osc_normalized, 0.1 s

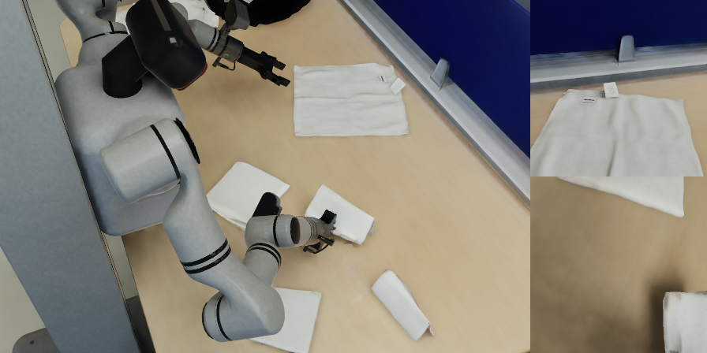R 360 -107 38, 57 38 -73, 61 40 68, 9. L 424 327 143, 80 -21 -56, -24 -97 2, 64. Camera -70 -785 1082, 25 62 -74, 93 -37 0

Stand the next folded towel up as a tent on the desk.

[0.006, 0.011, -0.015, 0.014, -0.006, -0.012, 1.00, 0.000, 0.000, 0.000, 0.000, 0.000, 0.000, -1.00]
